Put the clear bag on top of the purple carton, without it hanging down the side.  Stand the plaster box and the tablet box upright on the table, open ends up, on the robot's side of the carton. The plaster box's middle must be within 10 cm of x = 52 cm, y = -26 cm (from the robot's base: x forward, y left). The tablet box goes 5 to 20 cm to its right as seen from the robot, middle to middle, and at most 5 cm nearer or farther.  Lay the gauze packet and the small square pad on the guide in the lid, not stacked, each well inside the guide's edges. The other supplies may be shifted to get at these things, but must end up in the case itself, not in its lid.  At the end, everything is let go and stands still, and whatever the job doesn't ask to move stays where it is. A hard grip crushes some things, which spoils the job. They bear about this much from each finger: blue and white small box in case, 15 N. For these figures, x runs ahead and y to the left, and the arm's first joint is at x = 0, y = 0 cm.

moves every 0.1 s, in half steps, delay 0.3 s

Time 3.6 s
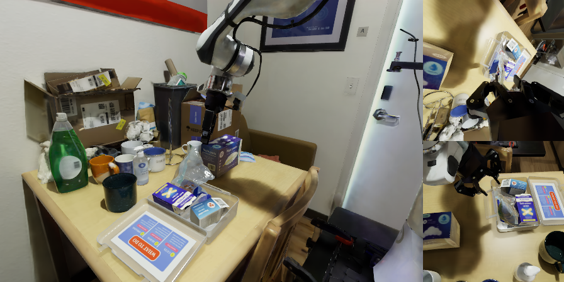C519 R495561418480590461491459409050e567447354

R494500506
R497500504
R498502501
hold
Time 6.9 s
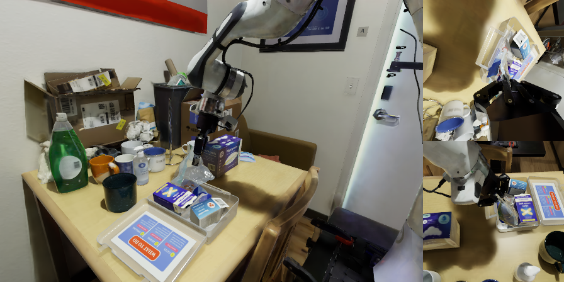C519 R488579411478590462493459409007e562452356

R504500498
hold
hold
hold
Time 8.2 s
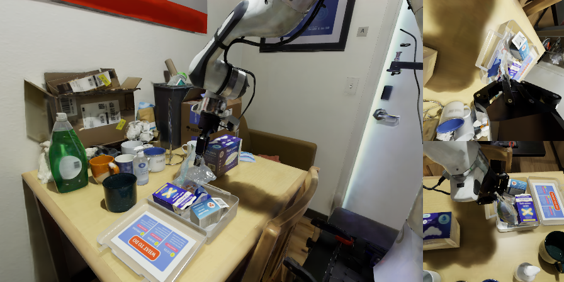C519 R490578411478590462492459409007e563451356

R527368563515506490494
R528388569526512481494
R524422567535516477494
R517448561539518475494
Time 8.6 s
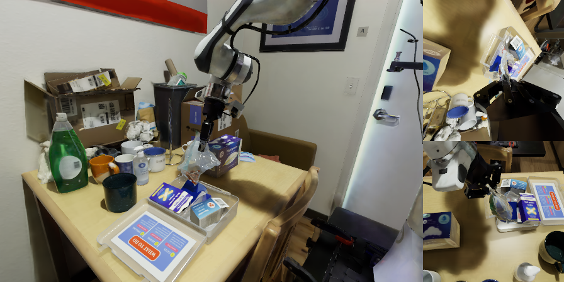C519 R493565418478591464493462408007e567447354

R511468560543520475494
R514478556545520474494
R516480555546520476494
R518478556547520477494
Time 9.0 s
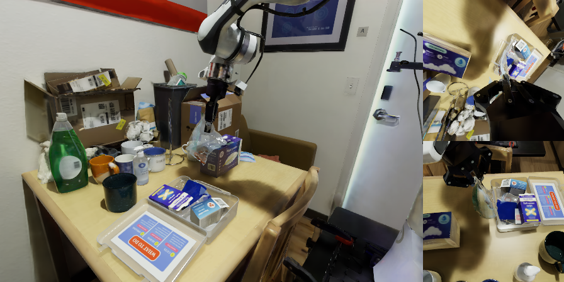C519 R497553428486597481485479403007e571443350

R520478555547522477494
R521480557547522477494
R521482557546522480494
R519486558546520480494
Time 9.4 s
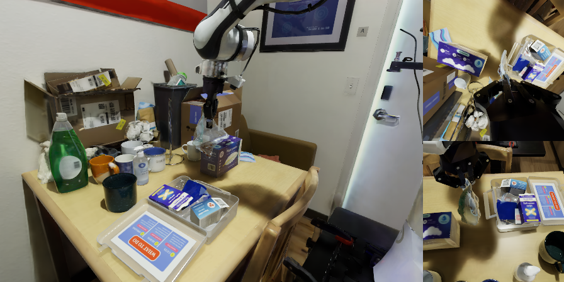C519 R500552437498600505477504403007e571442346

R518492560548520479494
R515496562548520479494
R512504566550520478494
R511508567550520478494
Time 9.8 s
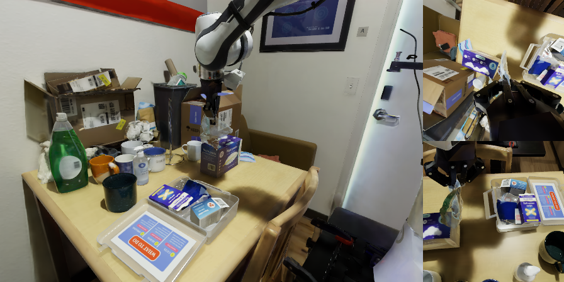C519 R504549446513595529471532410006e569442344

R511512571550520478494
R508512575552518479494
R504512580554518478494
R500510581554518478494
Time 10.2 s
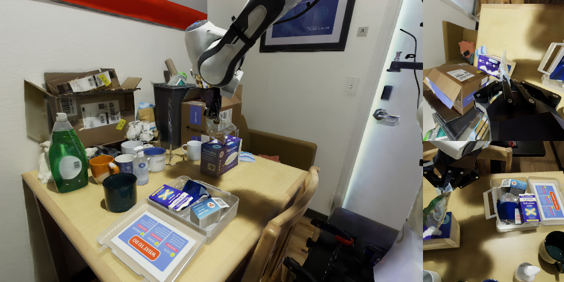C519 R507551452525586545469551420006e565444343

R498510582556518477494
R499510584555518475494
R500510581555518475494
R497512579555518475494
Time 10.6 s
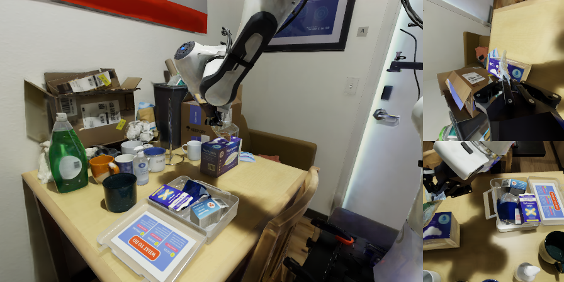C519 R511555460538569562470572438006e554451342

R490504562543512482494
R486510550534508487494
R483510541527506490494
R487508534521506493494
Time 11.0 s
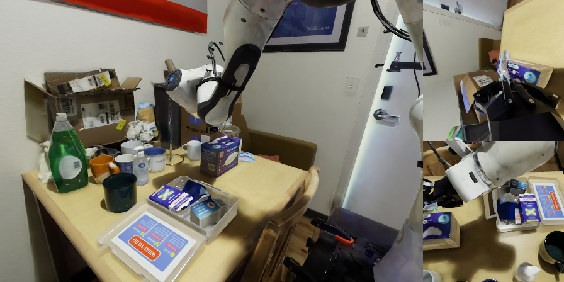C519 R514558467549553570474585454006e544460341

R486506530520504494494
R486506525516504496494
R488506520512502498494
R487506518511502499494
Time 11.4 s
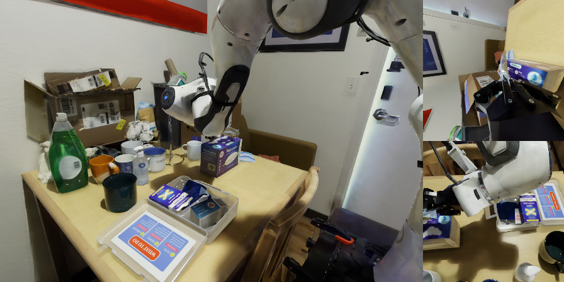C519 R514563471553544573477590463006e538468341

R489506517511502499494
R487504518509502500494
R486506516509502500494
R486504516509502500494
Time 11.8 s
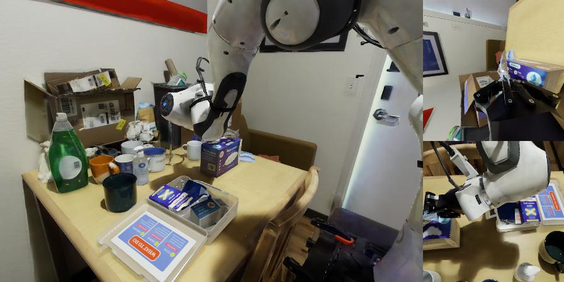C519 R514565471554542573478591464006e536471342

R486502516509502500494
R486500516507502501516
R488498515507502501516
R488498515507502501515
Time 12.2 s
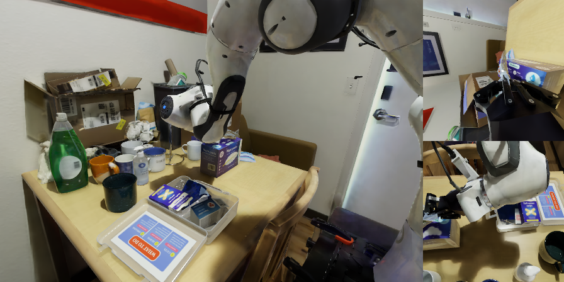C519 R514566472554541574479591465006e535472342

R488498515507502501505
R490500515507502501500
R492502511
R497502506
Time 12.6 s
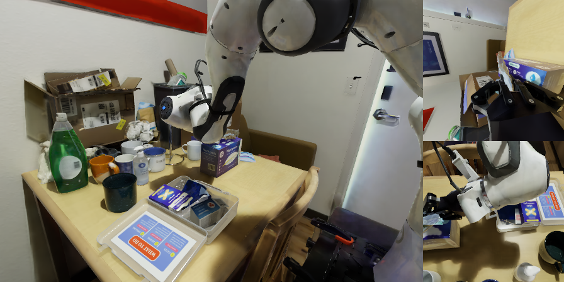C519 R514566472554540574479591466022e535472342

hold
hold
hold
R500498496
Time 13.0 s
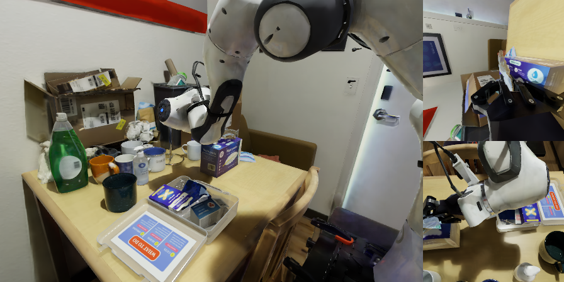C519 R512566474555538575478592469022e535474343

R500500496
R500500496
R503498496
R503498496
R503498496
R503498496
R503498496
R503498496
R503498496
R503498496
R503498496
R503500496
R503500496
R503500496
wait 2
R490502485
R478500471
R470500460
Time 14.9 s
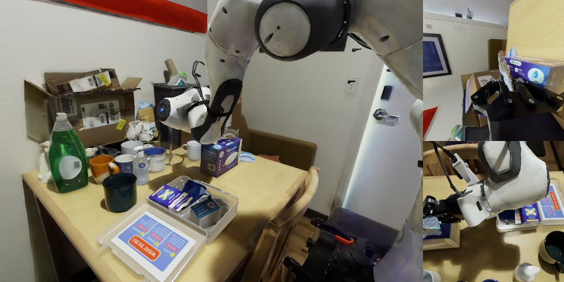C519 R513566474555538574478592469022e535474343

R466500453
R467500450
R467500447
R464498440
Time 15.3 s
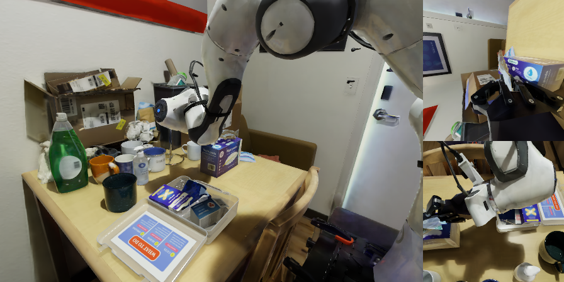C519 R509565469554538575479592468022e534473341

R460494433
R462494420490494507540
R469494412482486509540
R485498413473478512540
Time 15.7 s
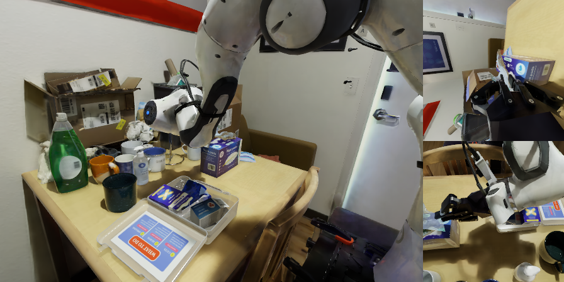C519 R503564462554537576480593469022e534472337

R497498418466468513535
R507500424462462513526
R514500425459460513516
R517500421457460514507
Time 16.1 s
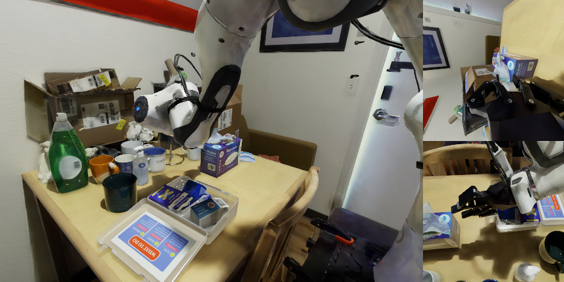C519 R497563451547543577480590462049e538465332

R514498420459458513500
R513498418459458513500
R511498419461458512500
R513500423461458512500
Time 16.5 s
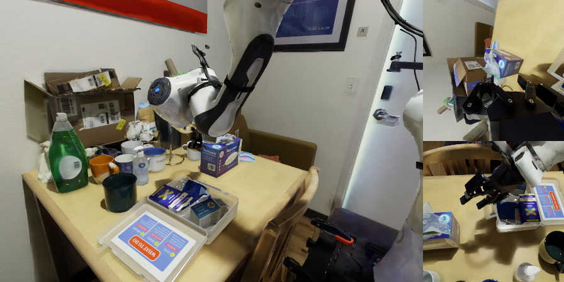C519 R497564439527560575486580442070e552451331

R514502429462458513500
R517506434464460512500
R518508436464460512500
R516510437465460512500
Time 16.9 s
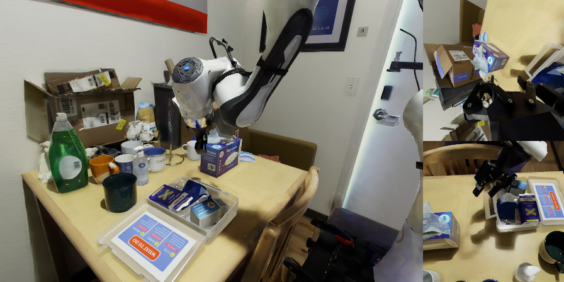C519 R497565426508574567496567426070e565441333

R516514437465460512500
R516518437464462512500
R517522439464462512500
R517524446466464513500
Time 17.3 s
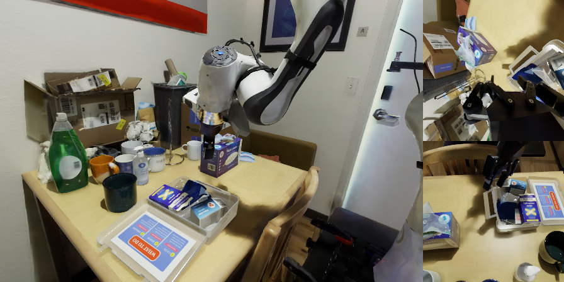C519 R498567416493584554508555417070e575437335

R515516469479474511500
R512512480482480509500
R512510489487484509500
R514518479481478510500
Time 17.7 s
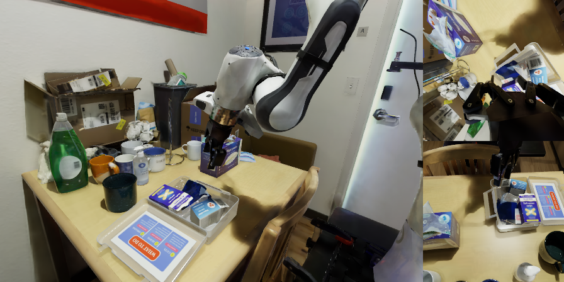C519 R499571403479591535523539411070e581436336

R517526468477472512500
R523534463474468511500
R522532468477470512500
R526538455473466512500
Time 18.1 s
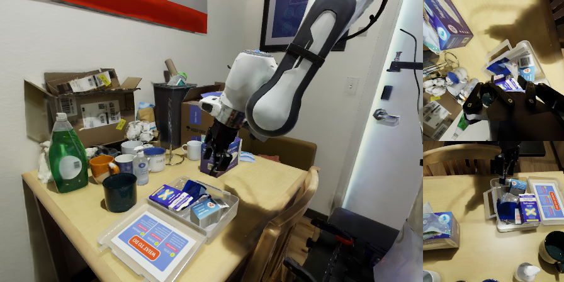C519 R500574397473593524532532411070e582435336

R520536457474470511500
R513534452473470514500
R502528461474472516500
R495520478479478516500
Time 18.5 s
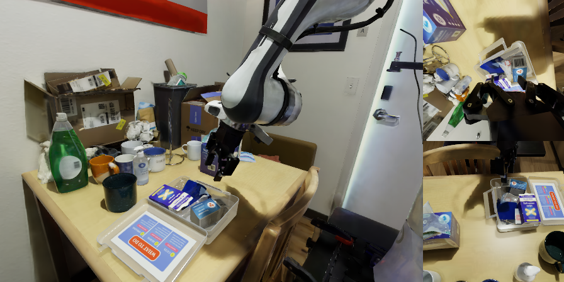C519 R504578390469595511543524413070e582435335

R491514496484486513500
R489510508490494510500
R488510511490498507500
R488512511490498507500
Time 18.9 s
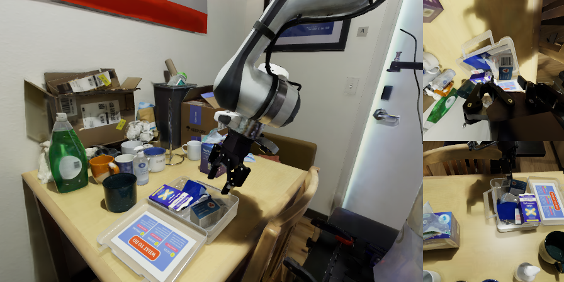C519 R506582381465593495555516418070e582435335

R490514510490498507500
R490514512490498507500
R491516514490500507500
R489514517492502506500
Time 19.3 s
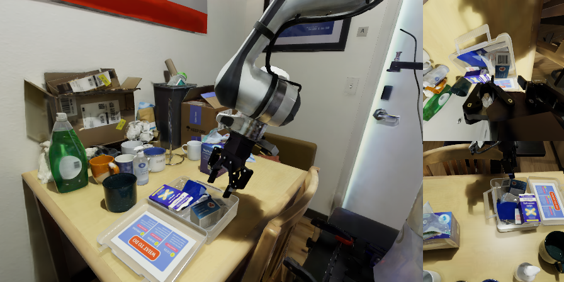C519 R506583378464593490559514421070e582435335

R487514523494506506500
R487512527496506505500
R485510528496508505500
R486510530496508505500
